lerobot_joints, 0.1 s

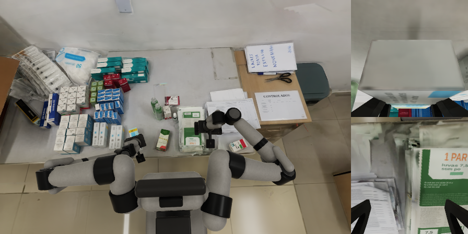R joints -4 72 -6 -141 -24 -50 -92, 314 -179 146, 1 1 -100, 1 100 1, 89. L joints -37 79 -87 -134 -93 12 -56, 310 213 60, 50 17 -85, -32 95 0, 44. Camera -41 -17 1161, 40 0 -91, -2 -100 -1
{"right_j1.pos": -3.5, "right_j2.pos": 72.5, "right_j3.pos": -5.9, "right_j4.pos": -140.8, "right_j5.pos": -24.1, "right_j6.pos": -50.3, "right_j7.pos": -92.1, "right_grip.pos": 99, "left_j1.pos": -37.5, "left_j2.pos": 78.7, "left_j3.pos": -87.1, "left_j4.pos": -133.6, "left_j5.pos": -92.7, "left_j6.pos": 11.6, "left_j7.pos": -56.1, "left_grip.pos": 48}

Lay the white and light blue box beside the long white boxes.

{"right_j1.pos": -3.5, "right_j2.pos": 72.5, "right_j3.pos": -5.9, "right_j4.pos": -140.8, "right_j5.pos": -24.1, "right_j6.pos": -50.3, "right_j7.pos": -92.1, "right_grip.pos": 99, "left_j1.pos": -35.1, "left_j2.pos": 78.5, "left_j3.pos": -89.1, "left_j4.pos": -132.9, "left_j5.pos": -96.1, "left_j6.pos": 15.2, "left_j7.pos": -56.4, "left_grip.pos": 45}
